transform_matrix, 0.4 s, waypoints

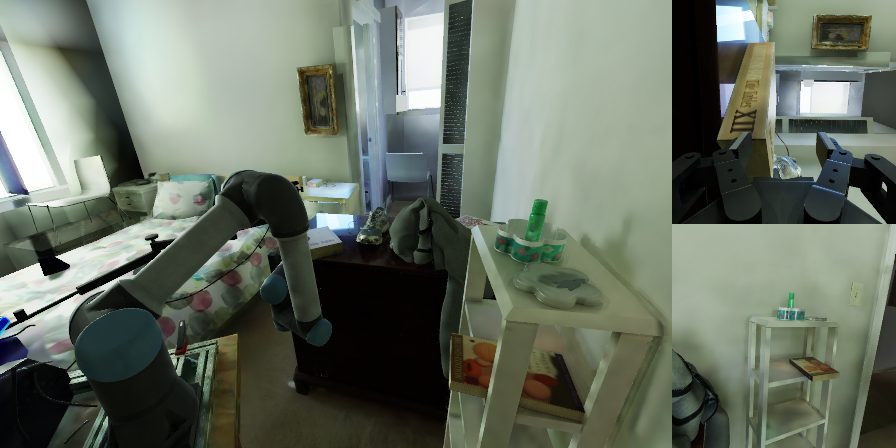R 407 536 64, 53 85 0, 0 0 100, 58. Camera 272 -501 562, 22 90 -37, 96 -27 -9
matrix: -0.851 0.000 0.525 0.407 0.525 0.002 0.851 0.536 -0.001 1.000 -0.001 0.064; gripper: 0.058

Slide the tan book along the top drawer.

matrix: -0.849 0.001 0.529 0.419 0.529 0.002 0.849 0.555 0.000 1.000 -0.002 0.063
